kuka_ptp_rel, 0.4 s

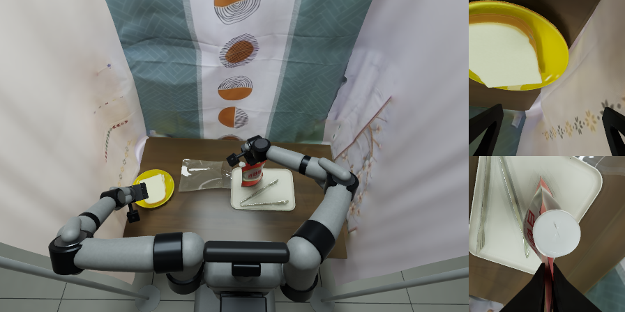R joints -73 33 -73 -101 -12 36 -80, 459 -61 199, 2 -9 -100, 92 39 -2, 5. L joints -75 88 -99 -99 -75 -17 -17, 333 454 141, 44 19 -88, -31 95 5, 89. Camera -120 32 1186, 53 -1 -85, 0 -100 1

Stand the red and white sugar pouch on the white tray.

R: PTP_REL {A1 1.49, A2 -0.86, A3 -0.86, A4 1.14, A5 -0.78, A6 0.40, A7 1.58}
R: GRIP(0.0)
L: GRIP(89.7)
